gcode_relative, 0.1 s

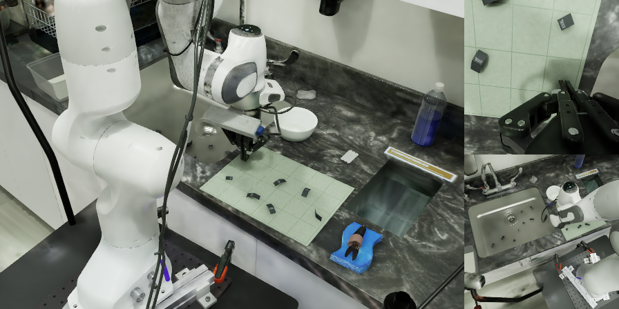R 399 -6 17, 1 -1 -100, -7 100 -1, 6. Camera -439 -544 830, 64 44 -63, 57 -82 1

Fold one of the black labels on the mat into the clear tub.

G91 G1 X-1.9 Y10.3 Z22.5 A0.7 B0.3 C1.1 S0.4
